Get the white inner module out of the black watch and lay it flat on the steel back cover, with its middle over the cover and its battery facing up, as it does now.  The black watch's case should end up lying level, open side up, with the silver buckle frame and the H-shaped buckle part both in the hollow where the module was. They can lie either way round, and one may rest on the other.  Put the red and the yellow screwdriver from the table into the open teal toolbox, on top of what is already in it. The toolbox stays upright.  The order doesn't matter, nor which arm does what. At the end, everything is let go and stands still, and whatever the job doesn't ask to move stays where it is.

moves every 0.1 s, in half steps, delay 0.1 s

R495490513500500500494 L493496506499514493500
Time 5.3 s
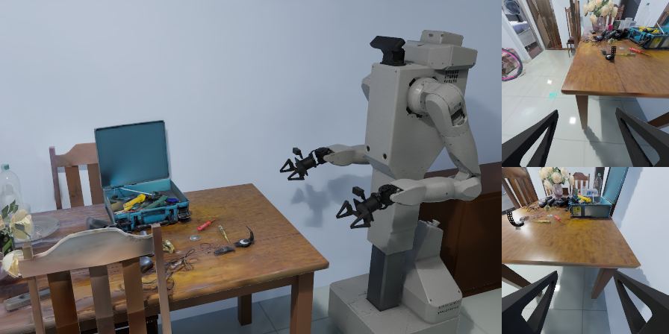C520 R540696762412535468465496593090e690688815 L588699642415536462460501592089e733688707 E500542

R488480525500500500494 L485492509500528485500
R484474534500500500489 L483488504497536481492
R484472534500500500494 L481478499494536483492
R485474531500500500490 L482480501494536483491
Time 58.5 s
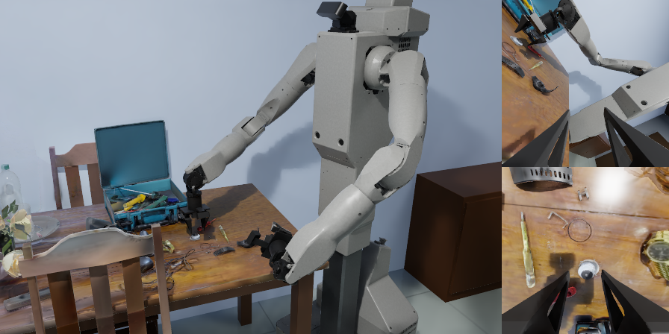C520 R445712652505599490410500456051e504637744 L516678589485488598546412496052e604614556 E477560

R520486485498464500500
R521490483498462500500
R521488481498462500500
R517488482498462500500
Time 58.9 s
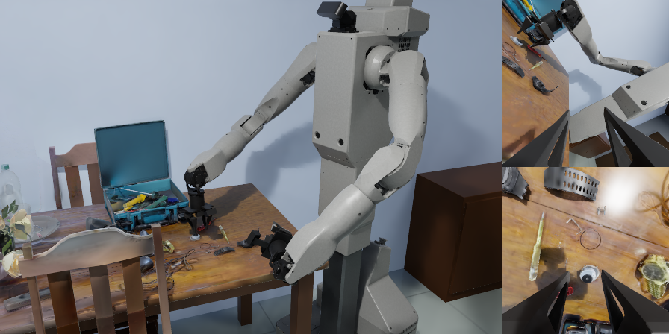C520 R450711648509599490425500434051e501635743 L516678589485488598546412496052e604614556 E477560

R515490481498462500500
R517492482499464498495
R518492480499464498495
R518494480499462498490
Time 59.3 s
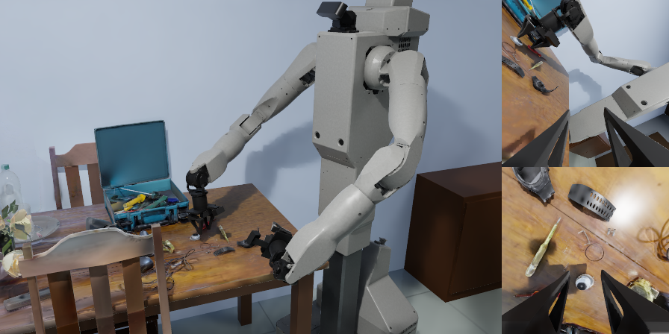C520 R454710644513599492445500416046e499634741 L516678590485488598546412496052e604614556 E477560

R518496478500462498490
R518498476500462498490
R519496474499462498490
R518502476499466498490
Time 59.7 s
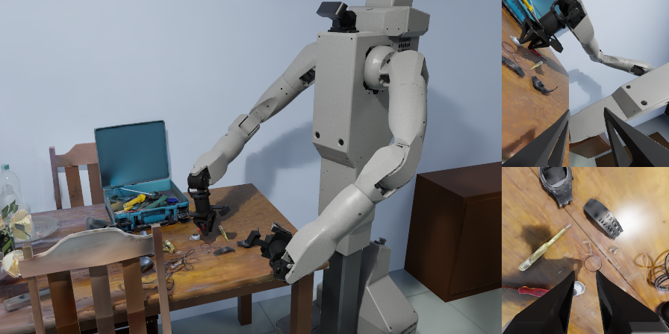C520 R458711640516599495470500405030e498634738 L516678590485488598546412496052e604614556 E477560

R516506479498472500490
R510504486500484500493
R508508494
R504512499
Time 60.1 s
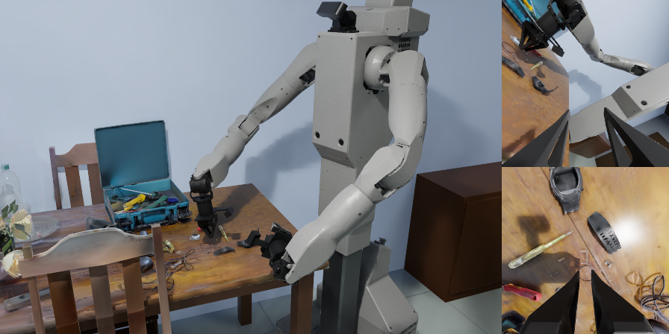C520 R461712637517599497482500402018e497634734 L516678590485488598546412496052e604614556 E477560

R504516501
R508516500
R506512500
R508512500
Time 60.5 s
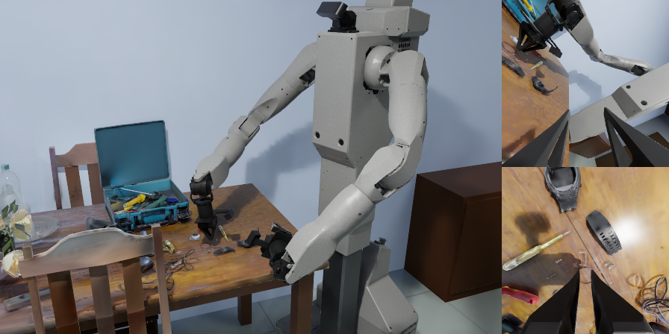C520 R461714637516599497482500402018e498634733 L516678590485488598546412496052e604614556 E477560

R508514502
R508512502
R508508502
R506504501
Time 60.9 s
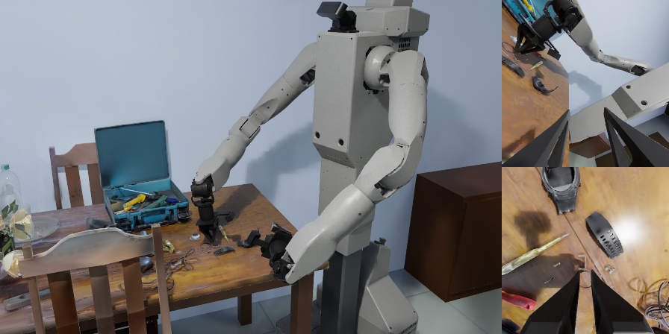C520 R462716637516599497482500402018e498635733 L516678590485488598546412496052e604614556 E477560

hold
hold
hold
hold
hold
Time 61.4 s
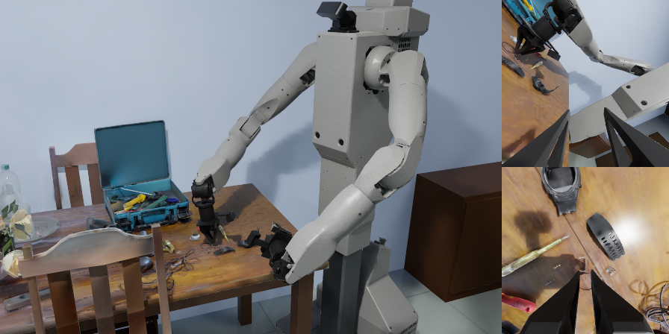C520 R462717637517599497482500402018e499635733 L516678590485488598546412496052e604614556 E477560

hold
R502502499
R507506498
R511510499
R511508499
R506510500
R502512499
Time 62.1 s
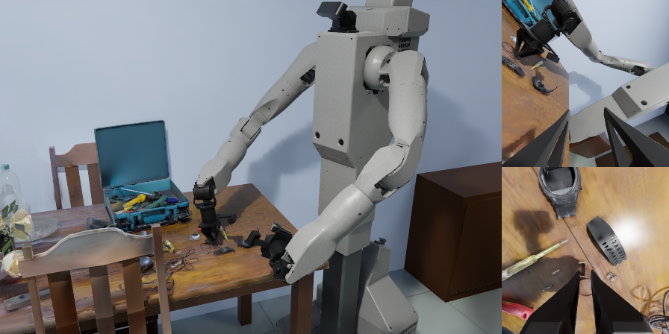C520 R464719637517599497483500402018e500636733 L516678590485488598546412496052e604614556 E477560

R500508500
hold
hold
R500496500
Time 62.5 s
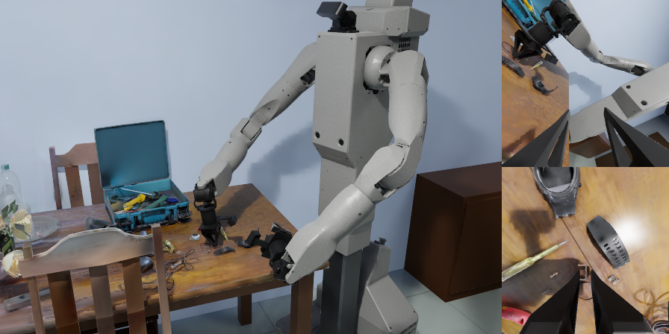C520 R464721636517599497482500402018e500636732 L516678590485488598546412496052e604614556 E477560

R500496498
R500496498
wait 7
R500504500
R498510501
R498508501
R500508502
R500510500
R500508500
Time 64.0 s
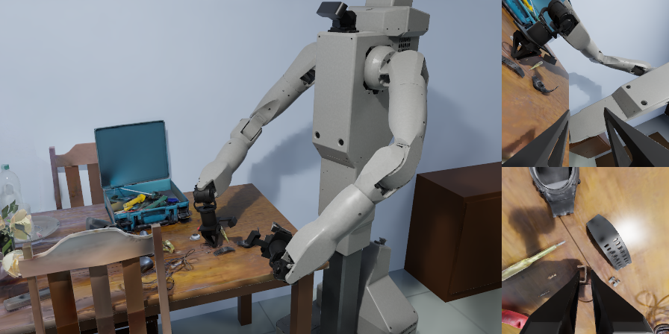C520 R464722636517599497483500402018e500636731 L516678590485488598546412496052e604614556 E477560

R500508500
R500508500
R500508500498500500495
R500508502498500500495
R500508500498502501492
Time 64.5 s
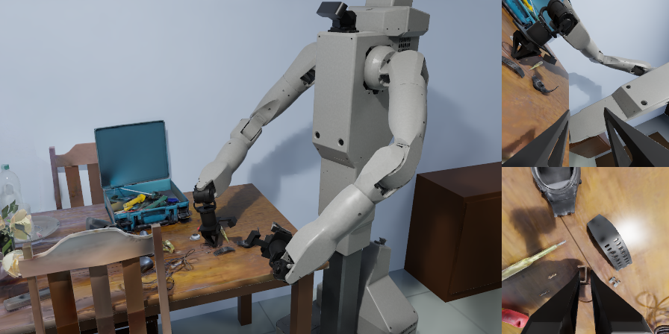C520 R464722637518598498484501401013e500636731 L516677590485488598546412496052e603614556 E477560

R500508498498502501494
R500508500498502501495
R500508498498502501496
R500506498
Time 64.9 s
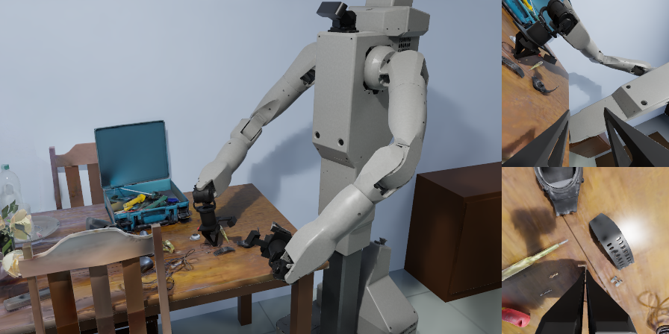C520 R463722637517598498483501401001e501637731 L515677590485488598546412496052e603614556 E477560

R502506500
R502506499
R502506500
R502506499498500501505
R502506500
R502508500
R503508505
